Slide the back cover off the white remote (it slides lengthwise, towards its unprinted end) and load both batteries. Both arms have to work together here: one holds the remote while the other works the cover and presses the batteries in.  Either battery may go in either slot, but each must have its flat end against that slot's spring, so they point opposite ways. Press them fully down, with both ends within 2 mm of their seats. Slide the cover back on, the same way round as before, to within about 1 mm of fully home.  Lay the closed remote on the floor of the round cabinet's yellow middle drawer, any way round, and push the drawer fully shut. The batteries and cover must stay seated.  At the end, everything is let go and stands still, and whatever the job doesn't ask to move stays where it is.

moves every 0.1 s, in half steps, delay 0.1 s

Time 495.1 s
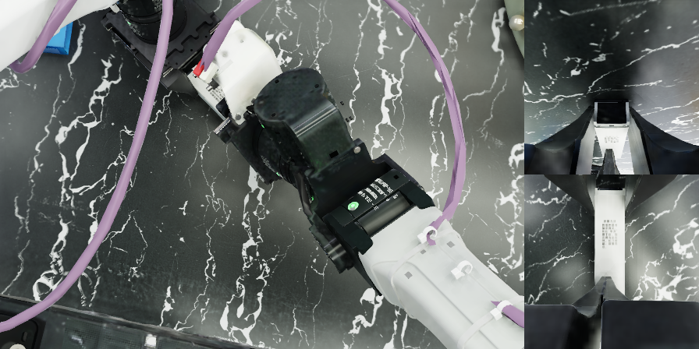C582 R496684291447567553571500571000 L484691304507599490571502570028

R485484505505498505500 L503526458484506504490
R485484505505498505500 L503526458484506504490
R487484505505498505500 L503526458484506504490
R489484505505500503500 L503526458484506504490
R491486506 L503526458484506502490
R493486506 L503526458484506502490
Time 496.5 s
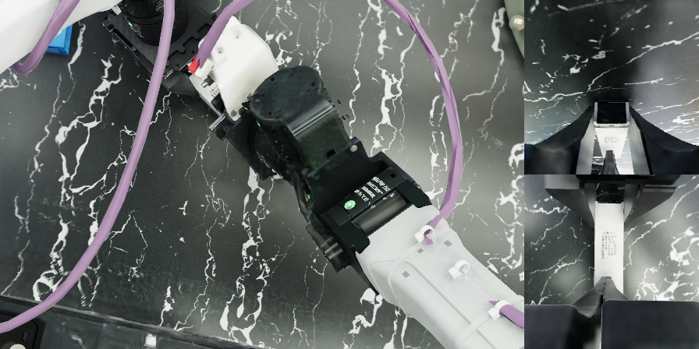C582 R495683293447565554571499570000 L484691304508599490571502570028

L500526463484506504490
R510500491495500497500 L499526461484506504506
R521502485490500492500 L500526463484506504500
R527502482487500489500 L500526463484506504500
R528502479487500489500 L500526463486506503500
R523504483490500490500 L500526463486506503500
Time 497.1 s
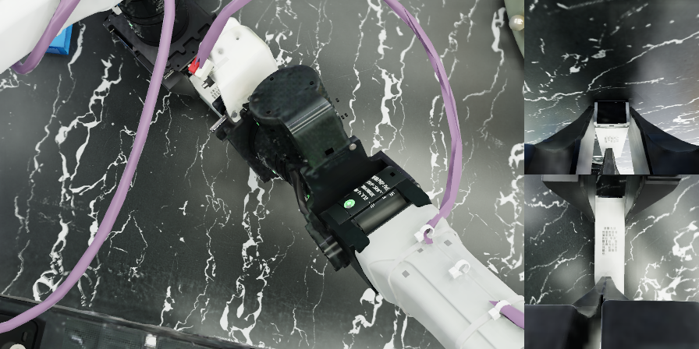C582 R496683291449568552571500570000 L485691304508599489571502570029

R517510486492498494500 L498526464486506503500
R512514491495498495500 L499528461484506504500
R509518494495498495500 L498530457484506504500
R506524492495498495500 L499530459484506504500
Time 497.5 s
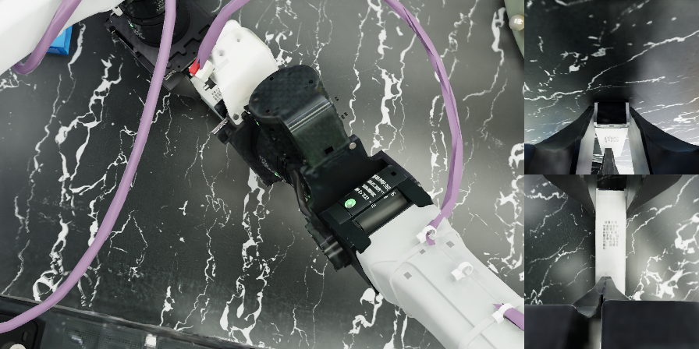C582 R497684290449570551571500570000 L485692303508599489571502570029

R505530493495496495500 L499530459485506505500
R503534495493498495500 L497530462485506505500
R503540497492498494500 L495530462487506505500
R505538495492498494500 L495528462487506505500
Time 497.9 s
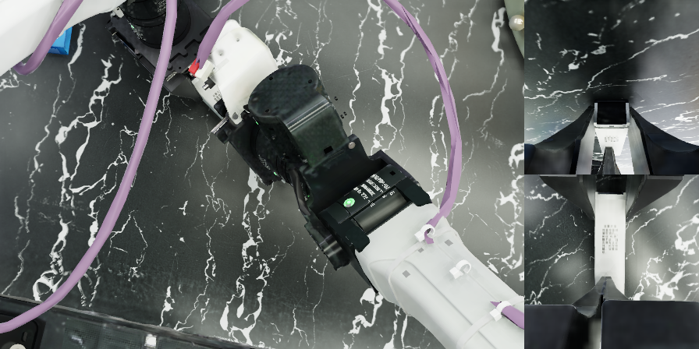C582 R496684291449569551571500570000 L485692303509599488572502570029

R504544491490496494500 L495530462487506505500
R507550486490496492500 L495528462487506505500
R507550486488496492500 L496528464487506505500
R511550483488496491500 L496528464487506505500
